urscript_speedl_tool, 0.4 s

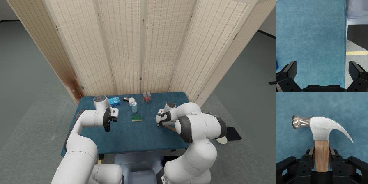R 280 1071 536, 0 100 -3, 50 2 87, 22. L -217 831 406, 0 100 -2, 2 -2 -100, 85. Camera 1128, 1 73 68, 100 -1 0

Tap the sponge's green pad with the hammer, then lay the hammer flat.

speedl(in_tool([-0.067, 0.005, 0.048, 0.14, 0.00, 0.00]), a=5) # right
rq_move(254) # right
speedl(in_tool([0.000, 0.000, 0.000, 0.00, 0.00, 0.00]), a=5) # left
rq_move(0) # left
